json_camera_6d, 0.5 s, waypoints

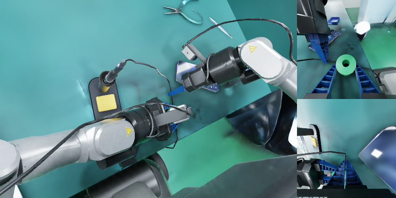R 77 -18 786, -74 36 57, 54 -19 82, 3. L 79 51 768, 63 -13 76, 32 94 -10, 48. Camera 726, 29 -19 -94
{"right": {"position": [0.077, -0.018, 0.786], "rotation": [-0.405, -0.912, 0.056, 0.541, -0.190, 0.819], "gripper": 0.003}, "left": {"position": [0.079, 0.051, 0.768], "rotation": [0.706, -0.303, -0.640, 0.316, 0.944, -0.098], "gripper": 0.048}}

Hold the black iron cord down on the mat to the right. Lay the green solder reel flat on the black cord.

{"right": {"position": [0.076, -0.017, 0.786], "rotation": [-0.406, -0.912, 0.056, 0.540, -0.190, 0.820], "gripper": 0.000}, "left": {"position": [0.079, 0.051, 0.768], "rotation": [0.712, -0.306, -0.632, 0.319, 0.943, -0.098], "gripper": 0.067}}
